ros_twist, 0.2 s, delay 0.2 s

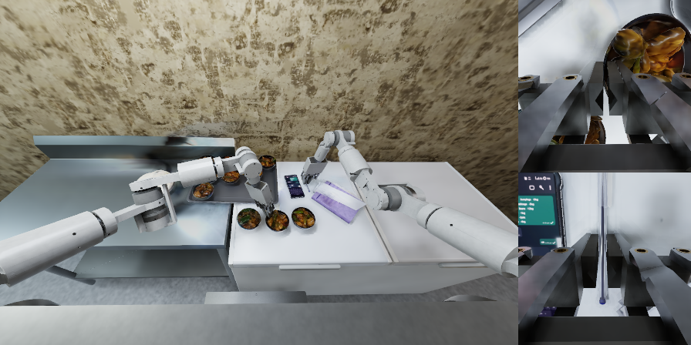R 759 -285 19, 17 3 -98, 13 -99 -1, 7. L 531 -54 61, -7 -27 -96, -62 -74 26, 4. Base. Camera 110 -2 783, 68 -1 -73, -1 -100 1

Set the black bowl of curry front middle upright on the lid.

right_twist: {linear: {x: 0.000, y: 0.000, z: 0.000}, angular: {x: 0.00, y: 0.00, z: 0.00}}
right_gripper: {position: 0.000}
left_twist: {linear: {x: -0.004, y: -0.002, z: 0.067}, angular: {x: 0.01, y: -0.01, z: -0.02}}
left_gripper: {position: 0.000}
cmd_vel: {linear: {x: 0.000, y: 0.000}, angular: {z: 0.00}}
